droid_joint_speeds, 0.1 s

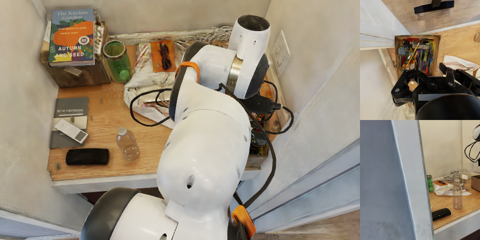R joints -21 38 0 -81 -3 115 -14, 652 -265 189, -9 -1 -100, 10 99 -2, 71. Camera 235 -110 943, 46 1 -89, 1 -100 0

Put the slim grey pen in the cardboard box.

[-0.01, 0.00, 0.00, -0.01, 0.00, 0.01, -0.01, 0.20]
